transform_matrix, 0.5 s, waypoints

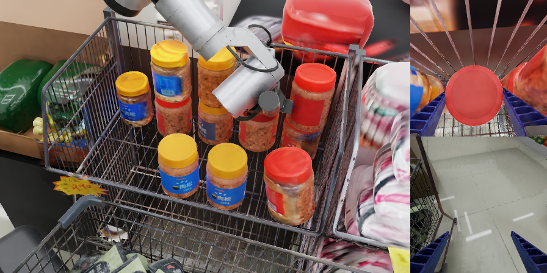R 441 -212 225, 81 14 -56, 17 -98 2, 103. L 134 713 126, -33 63 -71, 88 47 0, 88. Camera 593 70 792, -50 50 -71, 70 71 0
right matrix: 0.554 0.174 0.814 0.441 0.111 -0.985 0.135 -0.212 0.825 0.016 -0.565 0.225; gripper: 0.103
left matrix: -0.332 0.884 -0.330 0.134 0.623 0.468 0.626 0.713 0.708 0.002 -0.706 0.126; gripper: 0.088

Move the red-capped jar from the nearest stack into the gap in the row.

left matrix: -0.332 0.884 -0.330 0.135 0.624 0.468 0.625 0.711 0.707 0.001 -0.707 0.115; gripper: 0.072
